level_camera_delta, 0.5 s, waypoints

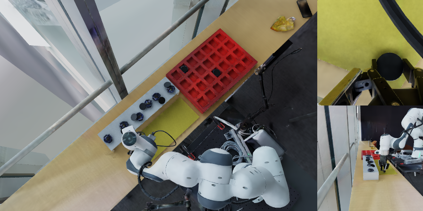R -124 1440 162, 1 100 2, -38 2 -92, 44. Camera 1466, 1 96 28, 100 -1 0

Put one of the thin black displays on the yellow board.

R497501501498501501459
